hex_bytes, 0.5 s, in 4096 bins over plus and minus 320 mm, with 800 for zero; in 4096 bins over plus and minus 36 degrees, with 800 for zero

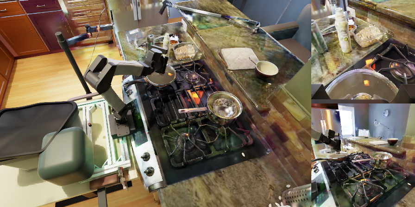R 37 726 794, 40 44 80, 90 -1 -44, 39. Camera 865, 0 81 58, 100 0 0

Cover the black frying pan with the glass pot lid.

80C8028017FC80E7F4000
